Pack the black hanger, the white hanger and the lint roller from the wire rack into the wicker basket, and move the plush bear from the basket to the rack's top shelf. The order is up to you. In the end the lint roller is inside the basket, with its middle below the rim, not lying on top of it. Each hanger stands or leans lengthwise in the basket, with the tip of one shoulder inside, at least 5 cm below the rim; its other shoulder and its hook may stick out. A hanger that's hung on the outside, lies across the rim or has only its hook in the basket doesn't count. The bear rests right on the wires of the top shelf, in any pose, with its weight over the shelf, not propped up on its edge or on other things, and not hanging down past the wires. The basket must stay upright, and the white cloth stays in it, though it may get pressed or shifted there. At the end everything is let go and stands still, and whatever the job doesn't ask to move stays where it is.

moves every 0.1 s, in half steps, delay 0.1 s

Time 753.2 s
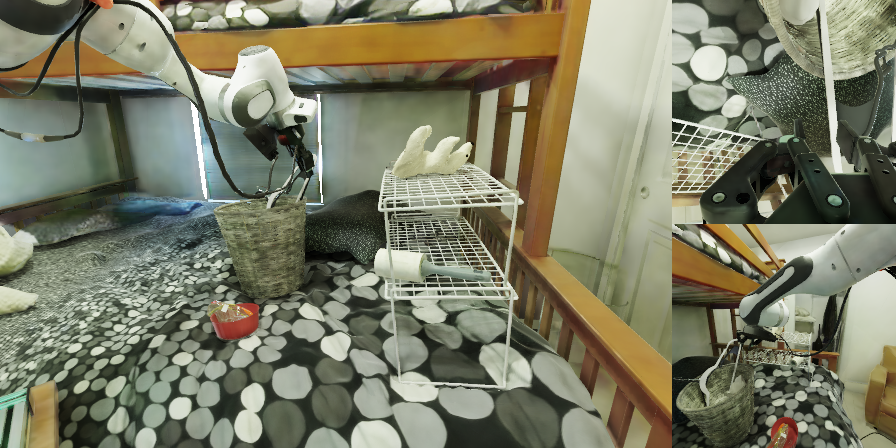C518 R482539498527583548451469581035e399466372

R530530419494534485540
R536534420494536485540
R535528430496532485540
R539528430498532484540
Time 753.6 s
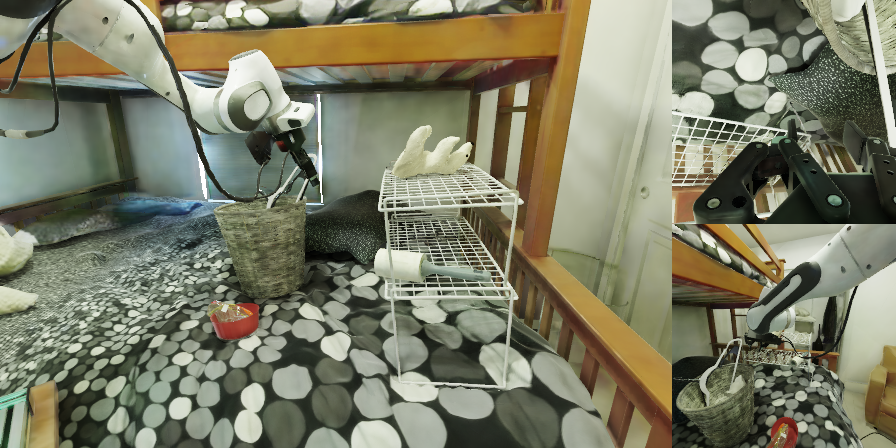C518 R486544487538584538465475590055e395464371

R545530429496534483532
R544528437496530483523
R548532437496532481515
R550532435496534479507
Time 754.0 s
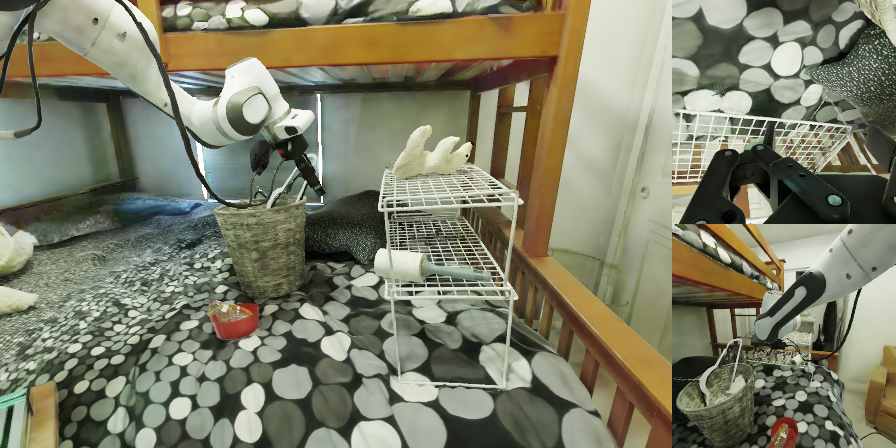C518 R492548477546584528479479596088e391464372

R547530441496530479500
R550530437494532479500
R552528436494532479500
R550524439494530479500
